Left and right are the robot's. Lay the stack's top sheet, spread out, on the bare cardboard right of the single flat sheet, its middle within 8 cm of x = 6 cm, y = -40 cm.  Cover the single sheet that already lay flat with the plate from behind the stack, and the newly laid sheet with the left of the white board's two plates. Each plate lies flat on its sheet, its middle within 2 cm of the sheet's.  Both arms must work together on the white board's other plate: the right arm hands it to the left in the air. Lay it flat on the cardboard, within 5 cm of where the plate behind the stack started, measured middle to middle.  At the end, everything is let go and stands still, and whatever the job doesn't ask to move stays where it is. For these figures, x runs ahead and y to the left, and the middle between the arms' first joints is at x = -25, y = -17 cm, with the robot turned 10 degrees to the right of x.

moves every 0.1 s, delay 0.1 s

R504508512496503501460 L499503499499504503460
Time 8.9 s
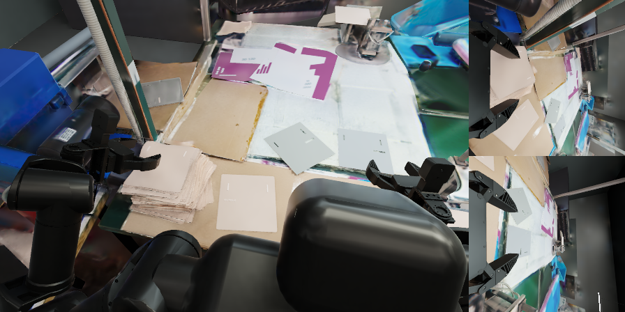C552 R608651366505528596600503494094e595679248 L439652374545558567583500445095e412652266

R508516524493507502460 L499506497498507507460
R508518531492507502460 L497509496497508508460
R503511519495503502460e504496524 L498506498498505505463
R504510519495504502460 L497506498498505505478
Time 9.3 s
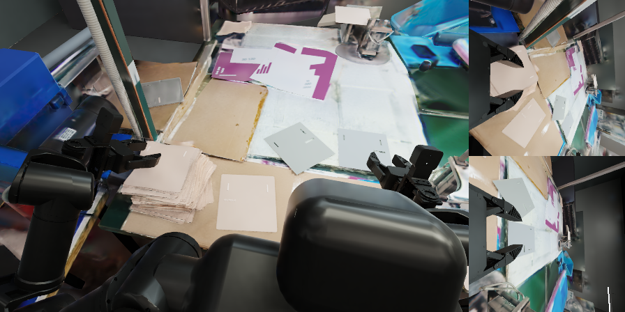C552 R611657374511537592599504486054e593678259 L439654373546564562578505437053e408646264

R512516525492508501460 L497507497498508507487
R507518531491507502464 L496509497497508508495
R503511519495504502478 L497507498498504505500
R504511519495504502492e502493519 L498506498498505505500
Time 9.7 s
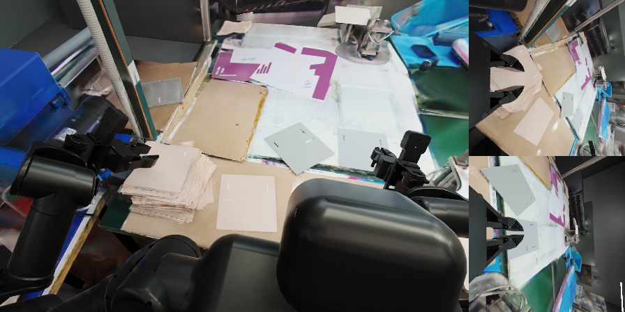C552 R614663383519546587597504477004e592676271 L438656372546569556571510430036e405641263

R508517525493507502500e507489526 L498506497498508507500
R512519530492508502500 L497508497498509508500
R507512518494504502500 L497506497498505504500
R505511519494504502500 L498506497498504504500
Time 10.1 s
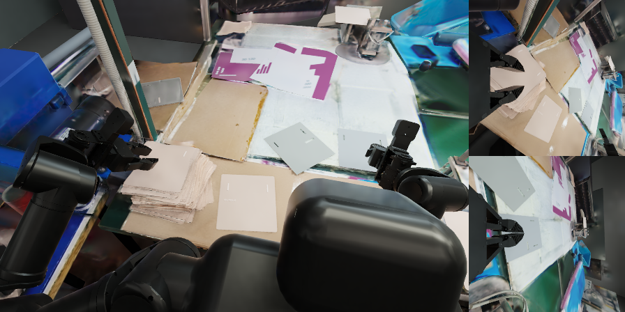C552 R617669392525555580595504468000e593671281 L438658371545574549562514423036e403636264

R509516525492507502500 L498506498498507507500
R509520530491507502500 L497508497498509508500
R504512518495504501500 L497505498498505505500
R503513517495504502500 L498506498498505505500
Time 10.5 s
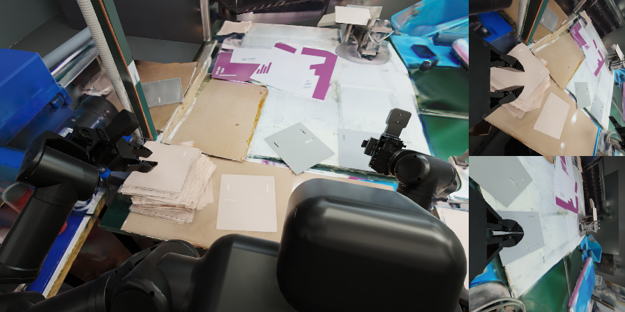C552 R620676401530563572591503459000e595665290 L437661370543579543553517417036e401632264

R506520523493506502500e508482521 L498506497498507507500
R507523527492507502500 L497508496497508508500
R506514516495504501500 L498505498498505505500
R501518509497501501500 L498506498498505505500
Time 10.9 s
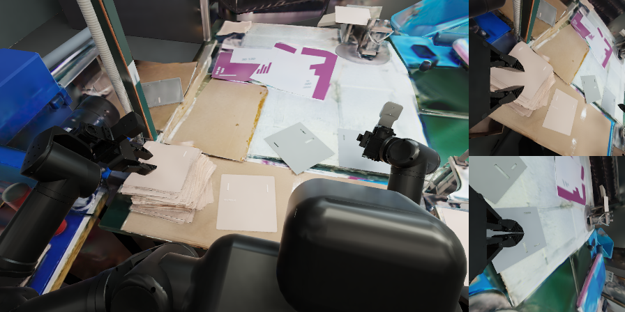C552 R623683410534570563588501452000e597659297 L436663369539584537543519412036e400628266

R501530507498501501500e513498498 L497507497498508507500
R502536505497502500500e515499497 L497507497498509507500
R504524501497502499500 L498505498499505504500
R500513500 L497507498498507507500
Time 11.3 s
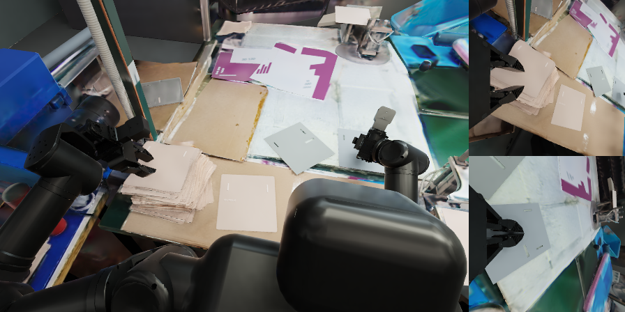C552 R623693413535572561586501450000e600658298 L436665368535588531532520407036e399625268

R501508501 L496510496497511511500
R501509500e514499496 L497511495496513512500
R500509498e516498495 L497511495496513511500
R504507498 L496511496496513512500
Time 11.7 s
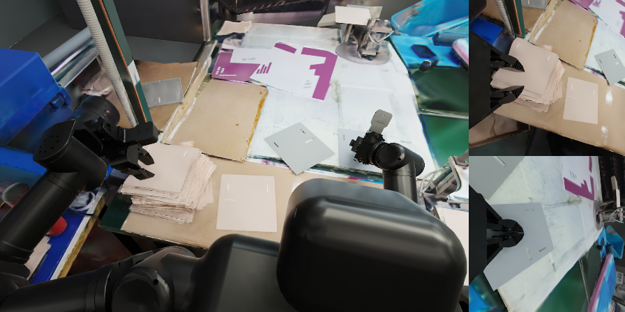C552 R623697413534572560586501449000e602658297 L435669367526594522514519403036e398621271

R500505500 L495512495496513512500
R500503500 L497511495496512511500
Re510497498 L497510496497510509500
Re513496498 L498508496498508507500
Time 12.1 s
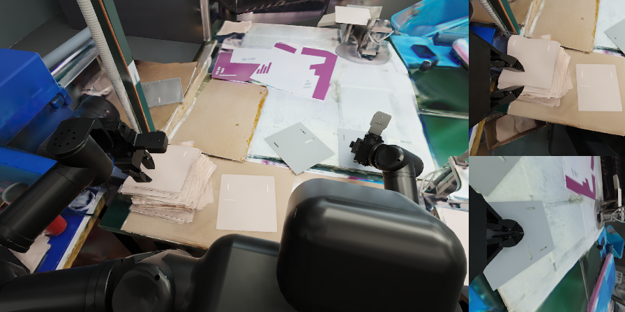C552 R623698413534572560586501449000e605658296 L433673365513598514493515401036e397617275

R503501499 L498505497498504504500
R502501499 L499504498498504503500
R502502499 L499505498498506505500
R500501500 L498507497498506506500
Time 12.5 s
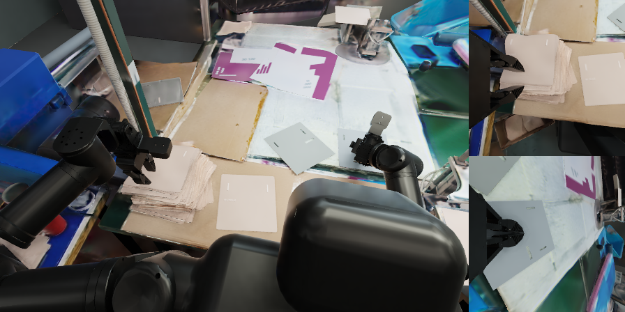C552 R624698413535572560586500449000e607657296 L432674365508599511484512402036e397616277

Re510496499 L498507497498506505500
Re512495498 L499505497498505504500
R502501499 L499502499
L500501499
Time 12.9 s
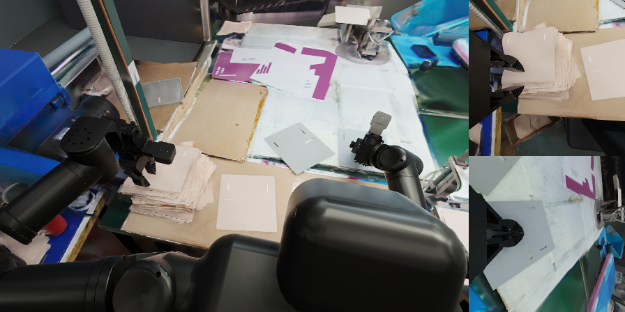C552 R624698413535572560586500450000e610656296 L432676364502600509477509403036e397615279

hold
hold
R499502496
R498502493
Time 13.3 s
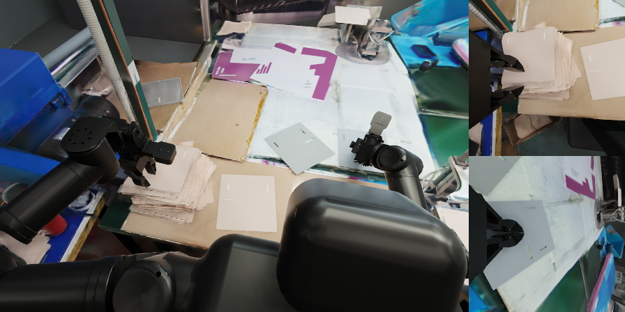C552 R624698413535572560586501449000e610656296 L432676364502600509476509403036e397615279

R498502489
R497502486
R498502485e510506487
R497502485e511505487
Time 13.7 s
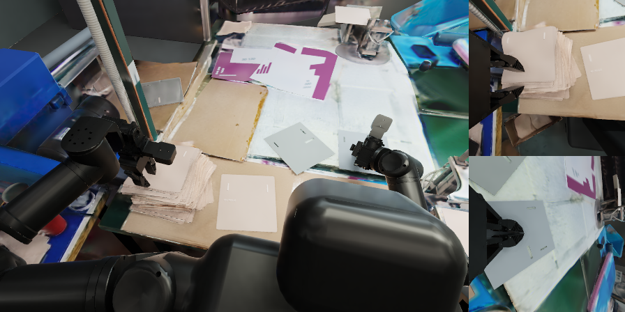C552 R623698409535572560586501449000e611658292 L432676364502600508476509403036e397615279

R498502485
R496502486
R497502491
R499502496
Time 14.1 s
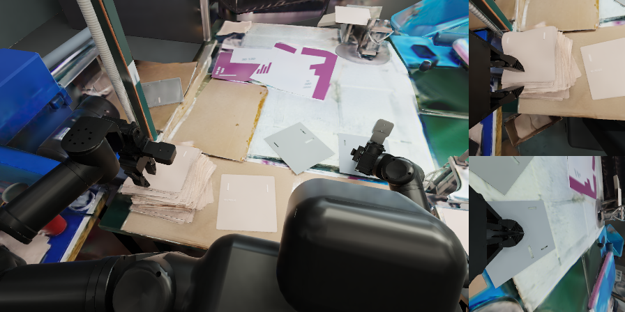C552 R622697404535572560586500449000e614660288 L432676364502600508476509403036e397615279

R500498498
R500494498
R497480497498496497528
R494467497497492495528
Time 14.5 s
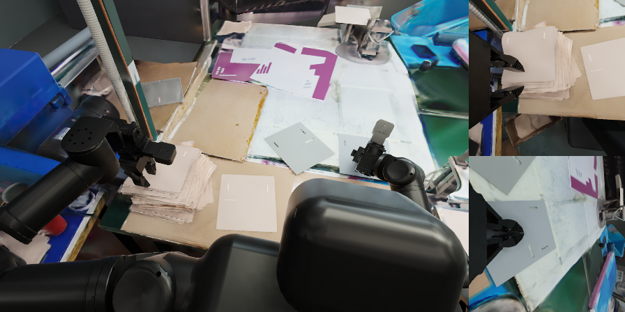C552 R621697402535573559587498451002e614660288 L432676364502600508476509403036e397615279

R492471498497488493523
R491486495496486491509
R488496493495485490500
R487496494495485490500
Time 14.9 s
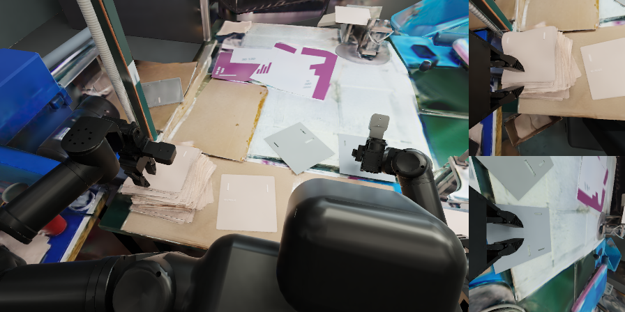C552 R618690399533574559593485467027e618656290 L432676364502600508476509403036e397615279

R487495494494485490500
R487495494494485491500e515483506
R487495495495485491500e517481506
R489496494495485489500
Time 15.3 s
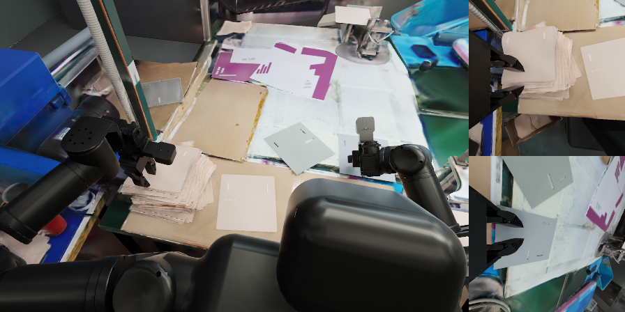C552 R613690396530575559595470490027e622652292 L432676364502600508476509403036e397615279

R486497493494485490500
R487497493494485490500
R488496494494485490500e514475508
R488496493494485490500e515472509
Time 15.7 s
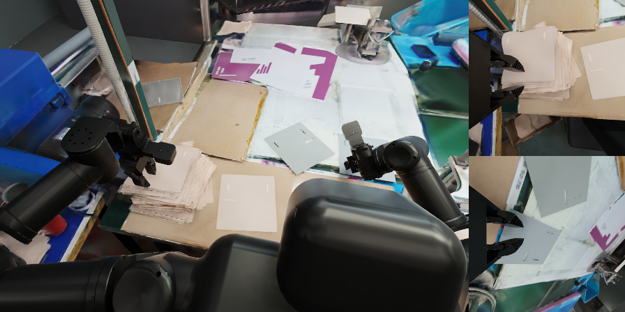C552 R608691393528577557589457513027e625646295 L432676364502600508476509403036e397615279

R490496494495485489500
R487498493494485490500
R487498492494485490500
R487497493494485490500e507472510
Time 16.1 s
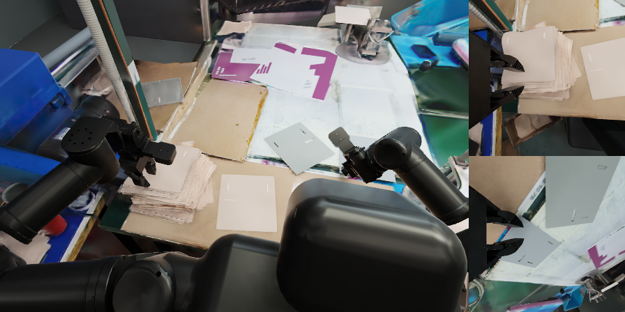C552 R604691389528578556577447536027e628637298 L432676364502600508476509403036e397615279

R487498492494484490500e507468511
R490497493494484490500
R493498495497491494500
R494497496498492495500
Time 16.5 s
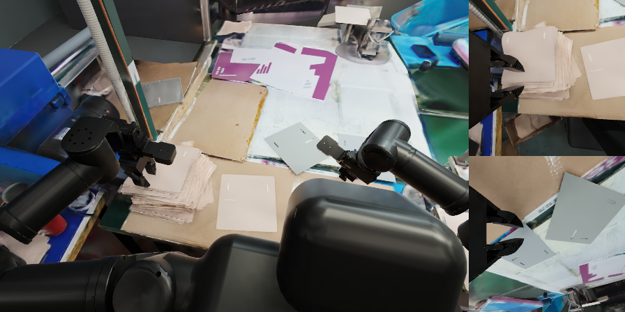C552 R600690386527580554561442555027e630627302 L432676364502600508476509403036e397615279

R491500494496490494500e501474508
R491498495496491494500e500470510
R497498498498495496500
R495499497498495497500
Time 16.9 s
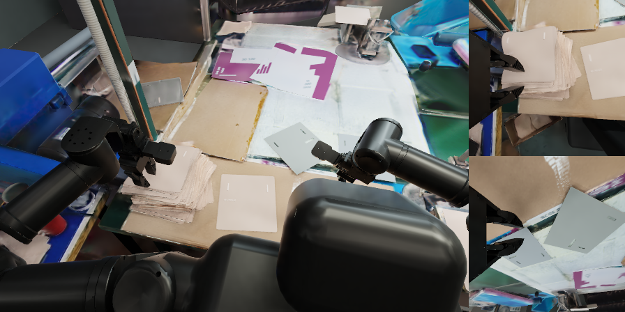C552 R597690385527580553550441564027e629619305 L432676364502600508476509403036e397615279

R493500495497493496500
R492499495497491495500e497475507
R493499495497492495500e496471507
R497498498498495497500
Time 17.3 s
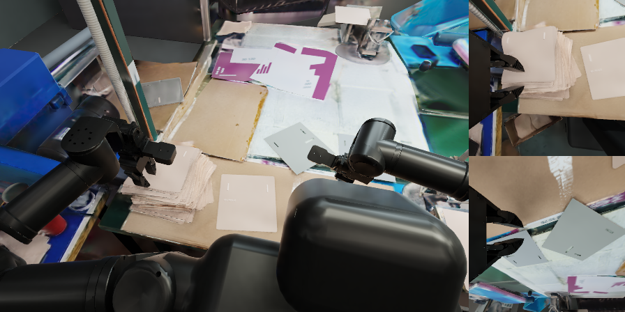C552 R595690383527581552540441571027e628613307 L432676364502600508476509403036e397615279

R498500499
hold
R499500498
hold
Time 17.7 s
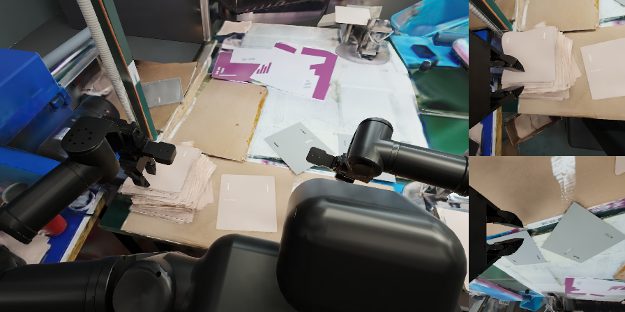C552 R595690383527581552537442572027e628609308 L432676364502600508476509403036e397615279

hold
hold
hold
hold
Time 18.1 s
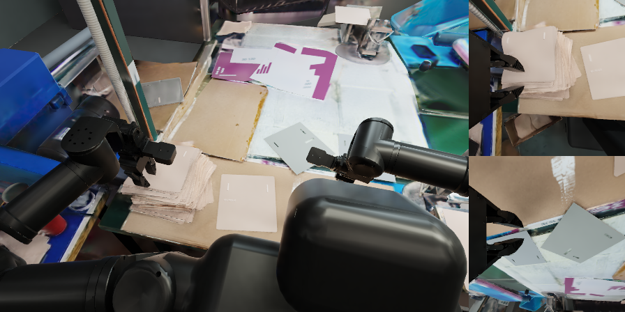C552 R595690383526581552537442573027e628609308 L432676364502600508476509403036e397615279

hold
R504512503500501500500 L499510499500498500500
R508522506 L498518498
R508520503 L498514497
R505514503 L498511499500499500500
R503512506e494493505 L498513501
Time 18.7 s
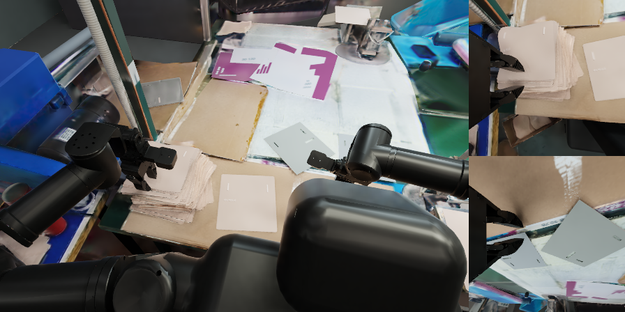C552 R597696384526581552537442572027e628611308 L431681363501600509478509403036e397615278

R504511504e494491505 L498514499
R506505506 L499513499
R503504504 L499507500
R502505503 L499502501
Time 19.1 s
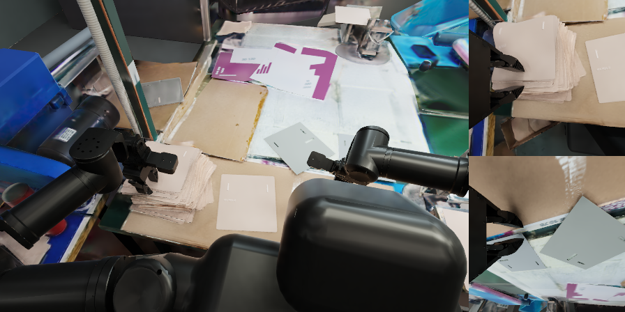C552 R598700386526581552537442572027e626609309 L431686363502600509478509403036e397615278

R503505504 L498500502
R504505504
R504506503e495494504
R500500500500500500500 L500500500
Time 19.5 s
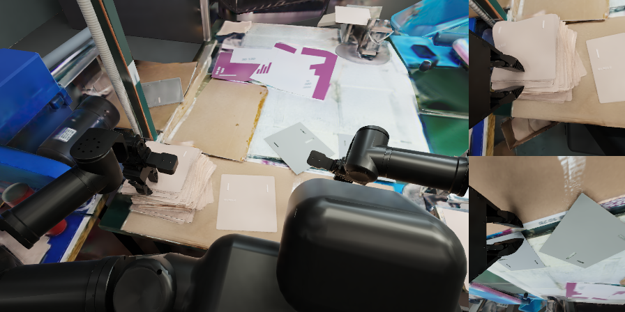C552 R598699388526581553537441572027e626609309 L431687363501600509478509403036e397615278

R500500500
R497500496
R497500498
R498500498
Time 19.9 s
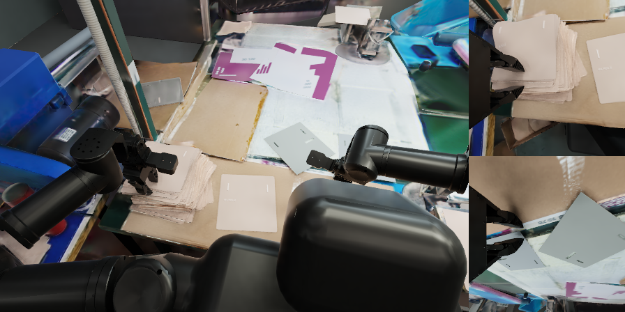C552 R597699388526581553537441572027e625607310 L431687363501600509478509403036e397615278

hold
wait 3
R502502500
R504503500
R504503501
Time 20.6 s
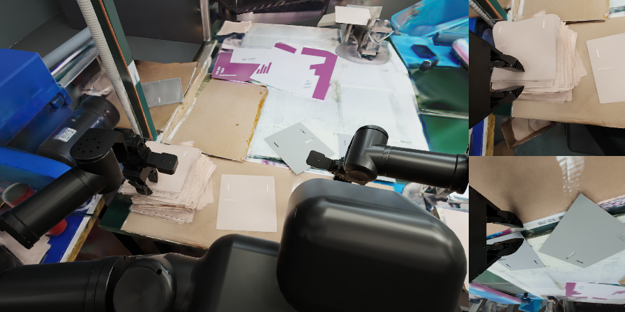C552 R597699388526581553537441572027e625607310 L431687363501600509478509403036e397615278

R504503503
R503503502
R504503502
R504503503
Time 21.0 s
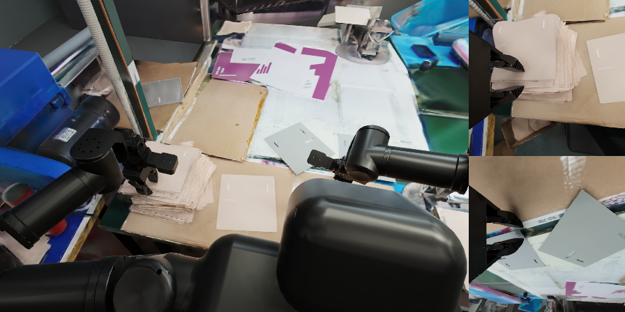C552 R598700389526581553537441572027e625607310 L431687363501600509478509403036e397615278

R505503503
R505503503
R504503502e496496503
R502503500499501500472e496496503 L500500500500500500464
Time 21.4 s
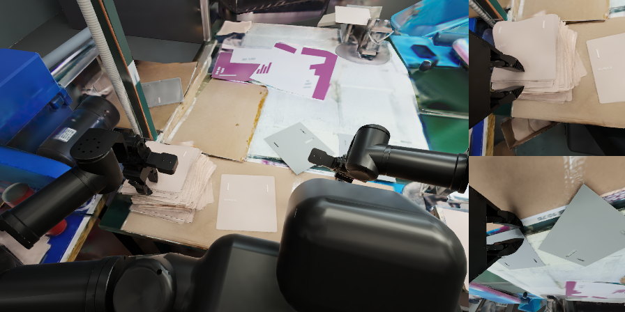C552 R599700390526581553537441572027e625607310 L431687363501600509478509403036e397615278

R502503499499501500472 L500500500500500500464
R502501500500500499482 L500500500500500500475
R501501500499500500484 L500500500500500500492
R501501500499500500484 L500500500500500500492
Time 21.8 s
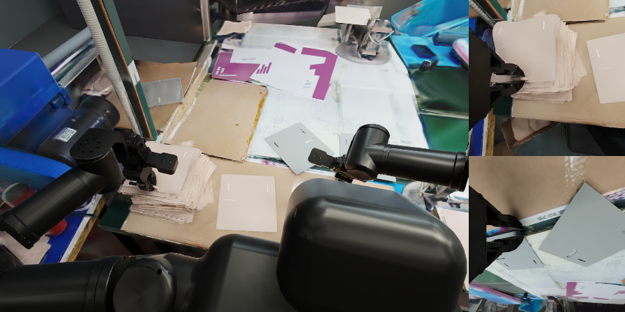C552 R599700390526581553537441572016e624606311 L431687363501600509478509403009e397615278

R501501500500501500484 L500500500500500500492
hold
hold
hold
